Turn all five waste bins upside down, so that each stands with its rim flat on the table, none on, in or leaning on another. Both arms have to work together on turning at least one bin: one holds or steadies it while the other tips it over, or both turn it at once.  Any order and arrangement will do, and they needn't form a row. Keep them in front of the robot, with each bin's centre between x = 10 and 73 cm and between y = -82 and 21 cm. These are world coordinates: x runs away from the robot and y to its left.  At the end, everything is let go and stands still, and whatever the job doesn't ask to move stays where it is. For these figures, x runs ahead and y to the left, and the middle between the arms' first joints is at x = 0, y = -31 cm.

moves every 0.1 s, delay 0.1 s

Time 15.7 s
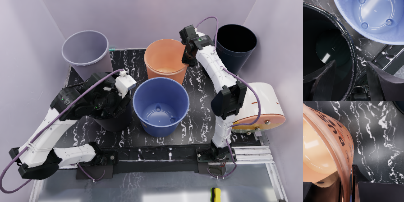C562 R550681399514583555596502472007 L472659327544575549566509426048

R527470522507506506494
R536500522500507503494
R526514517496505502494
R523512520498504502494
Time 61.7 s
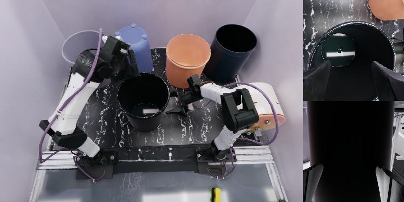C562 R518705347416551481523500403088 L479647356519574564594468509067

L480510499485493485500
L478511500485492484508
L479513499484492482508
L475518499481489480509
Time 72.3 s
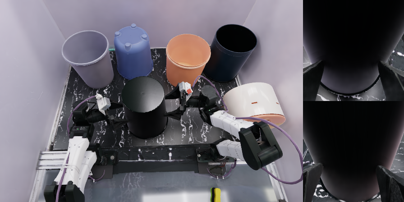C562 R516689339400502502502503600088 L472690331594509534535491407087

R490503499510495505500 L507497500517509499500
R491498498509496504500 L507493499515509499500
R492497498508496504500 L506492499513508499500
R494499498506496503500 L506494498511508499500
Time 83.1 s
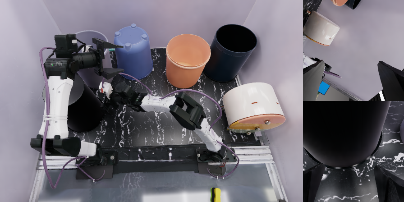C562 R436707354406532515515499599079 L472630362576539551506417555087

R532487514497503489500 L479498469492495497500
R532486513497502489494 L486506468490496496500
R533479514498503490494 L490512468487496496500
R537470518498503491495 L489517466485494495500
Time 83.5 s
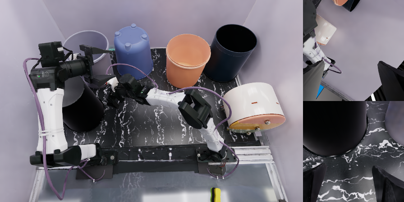C562 R445704360410541518520500598073 L465628353572540556499419559087

R531468516499503494500 L491511472488495496500
R532465516500503494493 L497512469487495495500
R534468514499503493494 L501514468485496495500
R538470513498503491500 L503520465482495495500
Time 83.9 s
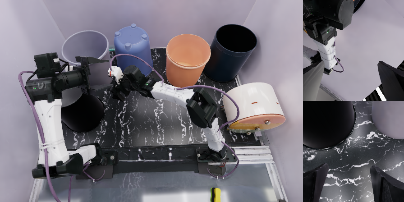C562 R453696366414545523525500597067 L463632344570544557494425566087

R534475511498503493500 L502516472485495496500
R537474512498503493494 L502518473484495496500
R538474510498503492494 L503523473483495497500
R542471512498504492495 L505528470480495497500
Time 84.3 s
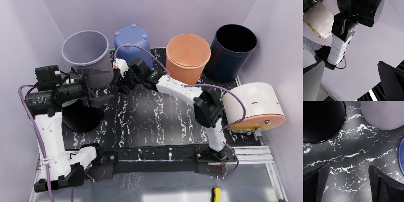C562 R461690371418550526530500595061 L464635334570546555489432572087

R535474508499503493500 L504524476483496498500
R538473507499503493493 L505525477483497498500
R540473507499503493494 L505528479482498498500
R545473509498504492495 L507535477479498498500
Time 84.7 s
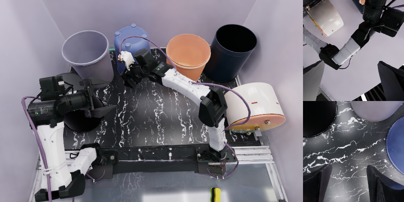C562 R470684375421555529534499594055 L466642327570551551485442580087

R539477507498504493500 L506527481483499499500
R541476507498504493500 L507528486484500498500
R542477504498504493500 L507530491484501498500
R547477505498504492500 L509537493482502497500
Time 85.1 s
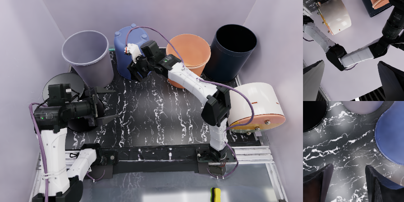C562 R479677380426558533539498592052 L468650322572556542485455588087

R541480504499504493500 L507527496487501498500
R543479504499504493500 L507520499490501498500
R544480503499504493500 L507516501492501499500
R549479504498505492500 L508518501491502499500
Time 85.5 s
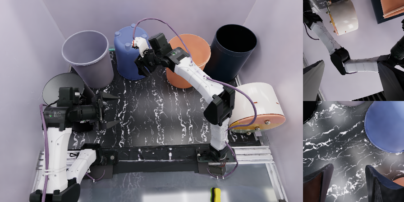C562 R489672384430562536544497590052 L471659320574559531486468594087

R543482503498504493500 L506515501493501499500
R544484502498504493500 L503509503495500500500
R545488501497504492500 L500504503
R551490503496505491500 L500501502
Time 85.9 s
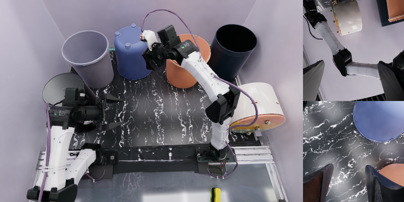C562 R500667388435564540549495587052 L473663320576560526488473596087

R543490502497504492500 L499502502
R544497503496504492500 L500502501
R541507502494503491500 L499502502
R541512502493503491500
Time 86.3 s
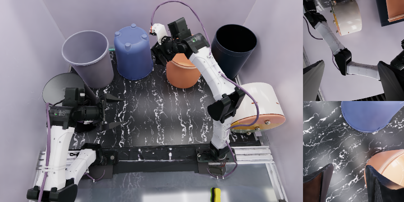C562 R512662392440566545554492584052 L473663320576560526488473596087

R539511504493504492500
R529513502493502493500
R523515500493501494500 L500499498
R519518500492501494500 L500499498
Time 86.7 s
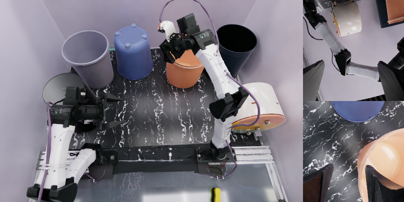C562 R521661394445569547557491581052 L473664321575561526488475596087

R518519500492501494500 L500499498
R517519501492501495500 L500499498
R516518500493500495500 L500498498
R516517500493500495500 L500498499
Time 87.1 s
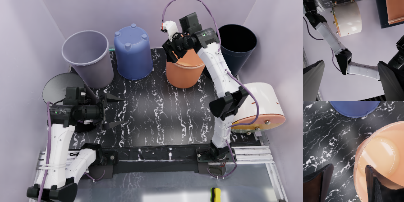C562 R525662395447571546558491581052 L473664320575561525488475596087

R515516500493500496500 L500498499
R514515500493500496500 L500498500
R511515499493500496500
R508514497494499497500
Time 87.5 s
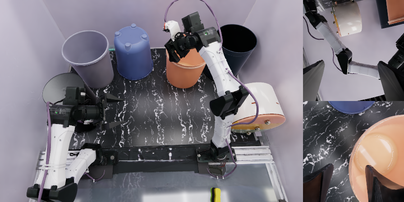C562 R528663396449573546559491580052 L473664320575561525488475596087

R506513496494499497500
R505513495494499497500
R505513495494499497500
R505513496494499497500
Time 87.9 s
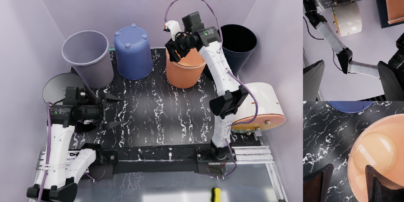C562 R529663396449573546559491580052 L473664320575561525488475596087

R505512497495499498500
R504509498496500499500
R502505498
R499502498
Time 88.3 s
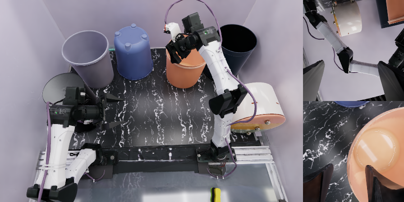C562 R530666396451576543559493580052 L473664320575561525488475596087

R498501498
R498501498
R498501499
R498501499
R498501499
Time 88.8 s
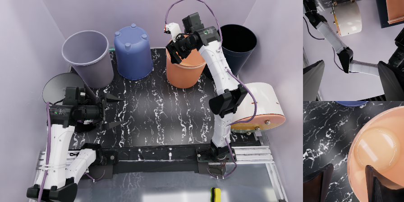C562 R530666396451576542559493580052 L473664320575561525488475596087

hold
hold
hold
R499497500
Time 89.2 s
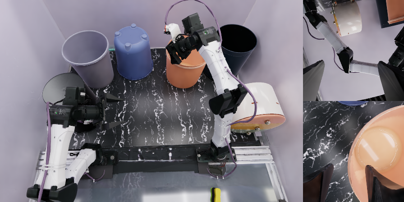C562 R530667395451577541559494581052 L473664320575561525488475596087

R499497500
R500507500500500499500 L506506509498503499500
R501517500499500498500 L511513517495506499500
R502527500498500496500 L517521527493509498500
R503525501500500496500 L520528535490510497500
R503515503504500496500 L520529534491510497500
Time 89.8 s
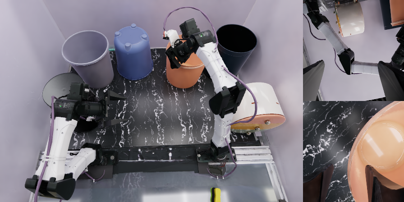C562 R531678394454582535559499581052 L475666325576562519493479598087

R504507505506500497500 L519530532493510496500
R504502505507500497500 L517529529495510495500
R503500505507500497500 L515527526496509494500
R503495504507500497460 L513528525497509494500
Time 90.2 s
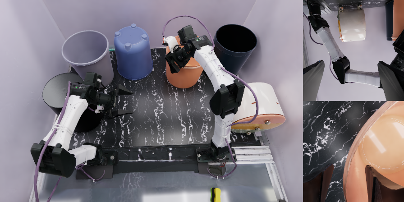C562 R532686394456584532559500581052 L480676336577564506500491600087

R502490504507500498460 L511530524497509494500
R501485503507500498460 L510529523497509494500
R501485502507500499486 L506529524497508494500
R502486501506500498493 L503527524499507494500
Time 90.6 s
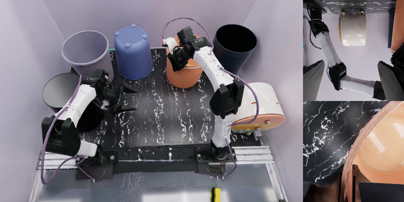C562 R532688395457584533559498581007 L483688345578563496506498600087

R502487498504500499494 L501524523500506493500
R501487499504500499494 L494524521500503493500
R501487499504500500494 L489523519500502494500
R501488500504501500494 L490513512500501494500
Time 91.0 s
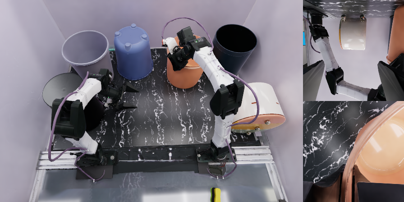C562 R532687395458584534558497581007 L482698352579561491510501599087

R502489502504501500494 L495503506501502495500
R502479508507500500494 L499496500501502495500
R502470512510499500494 L501493499501501495500
R496461505511499500494 L501495498500501495500
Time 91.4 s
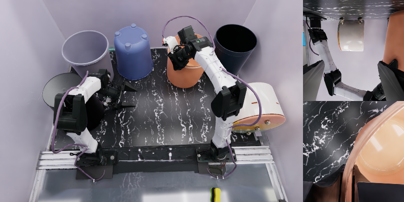C562 R532684394458583536559495581007 L480701355579561492511499599087

R491453498511499500494 L501496497499501495500
R489460493509499500494 L500497497498500496500
R484471481506499500494 L500498498498500497500
R482484473504500501494 L499500498
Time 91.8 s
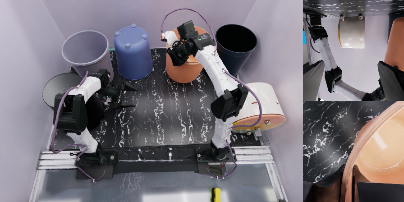C562 R529673393457580542558489581007 L481699355581558492512498599087

R480494467 L499502498
R484499477 L499503498
R482500483502503501494 L499503498
R480500486503503501494 L500502498
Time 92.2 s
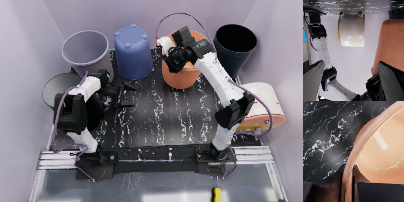C562 R524670379456580540556489582007 L480699355582557492512498599087

R478504480503504500494 L500501498
R482502485503503501494 L500501498
R479498484504503502494
R479497485504504502494
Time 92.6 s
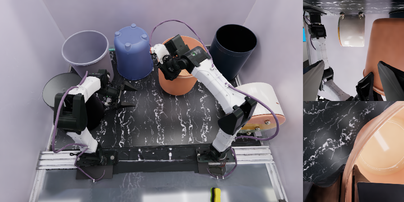C562 R518671369456581539555490583007 L480699355582557491512499599087

R477500481504505501494
R481501487503504501494
R480502484503504501494
R480502484503505501494
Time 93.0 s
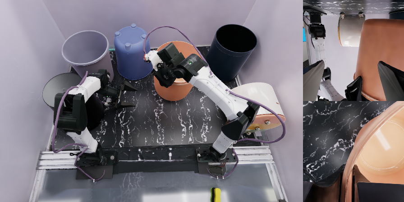C562 R512671360455580539555490583007 L480699354582557491512499599087

R478503479503505500494
R481502485503504500494
R480502484503504501494
R482504483502505500494
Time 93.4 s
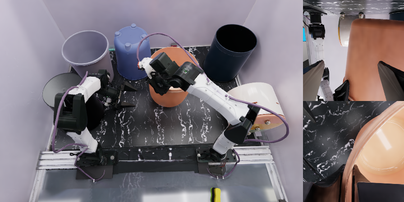C562 R506670350454580539555491583007 L480700354582557491512499599087

R480505478503506499494
R483504484502505499494
R482508483502505499494
R484513483502506499494
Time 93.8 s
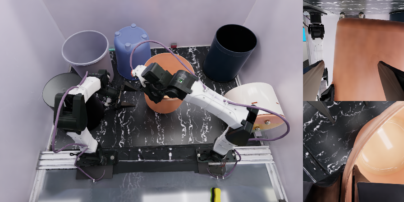C562 R500670340453580539554491583007 L480700354582557491512499599087

R482517480503506498494
R484528483500505498494
R487535491498504498494
R494534502498505498494
